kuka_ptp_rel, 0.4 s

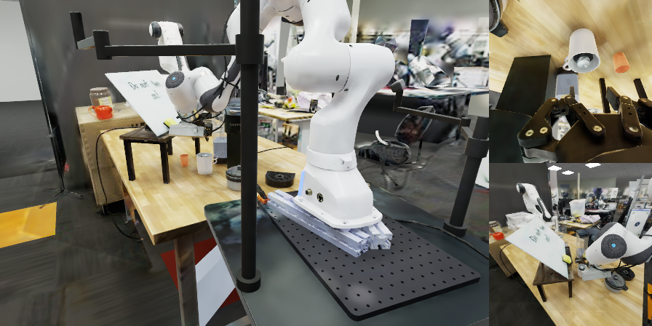R joints -10 41 42 -117 -98 126 128, 603 230 165, 58 -31 -75, 48 88 0, 57. Camera -608 432 482, 90 -30 -33, -31 -95 0

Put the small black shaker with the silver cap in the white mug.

PTP_REL {A1 -0.52, A2 -1.44, A3 1.09, A4 -1.25, A5 1.07, A6 -0.06, A7 -0.16}
GRIP(87.6)
